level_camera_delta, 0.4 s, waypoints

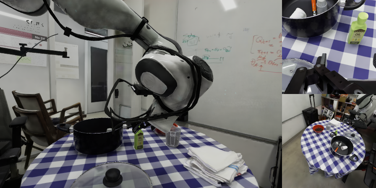R 15 197 530, -37 66 65, 87 1 49, 75. Camera 338, 0 10 99, 100 -3 0

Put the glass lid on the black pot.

R435518414449499470499
